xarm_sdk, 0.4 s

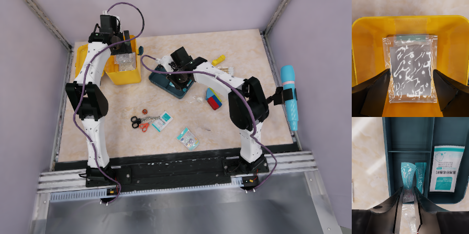R 408 -35 60, 32 40 -86, 79 -62 1, 21. L 603 234 110, 65 3 -76, 4 -100 0, 74. Camera -36 -3 840, 34 -1 -94, -8 -100 -2
right.set_servo_cartesian([407.9, -35.0, 60.1, 179.5, -30.5, 52.3])
right.set_gripper_position(191)
left.set_servo_cartesian([602.6, 234.1, 110.2, -179.8, -40.7, 2.3])
left.set_gripper_position(685)

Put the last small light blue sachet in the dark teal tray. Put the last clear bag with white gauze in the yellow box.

right.set_servo_cartesian([405.1, -36.2, 31.7, 180.4, -29.0, 51.8])
right.set_gripper_position(330)
left.set_servo_cartesian([605.5, 233.4, 66.3, -179.6, -38.8, 2.2])
left.set_gripper_position(357)
